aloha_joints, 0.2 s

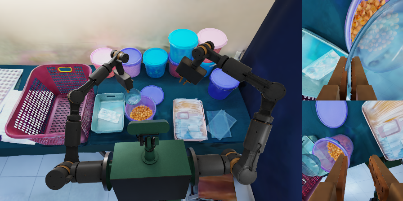R joints 61 76 146 68 143 -76 -105, 455 -209 403, 10 25 -96, -57 -78 -26, 19. L joints -48 96 30 -41 -147 98 12, 514 131 262, -18 -13 -98, -78 -59 22, 2. Camera -149 -7 1153, 54 -2 -84, -5 -100 -1
[-0.844, 1.669, 0.530, -0.707, -2.563, 1.712, 0.208, 0.03, 1.059, 1.322, 2.548, 1.195, 2.501, -1.325, -1.824, 0.27]

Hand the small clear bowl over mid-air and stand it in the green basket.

[-0.832, 1.662, 0.571, -0.666, -2.567, 1.768, 0.421, 0.00, 1.056, 1.325, 2.547, 1.199, 2.501, -1.325, -1.825, 0.27]
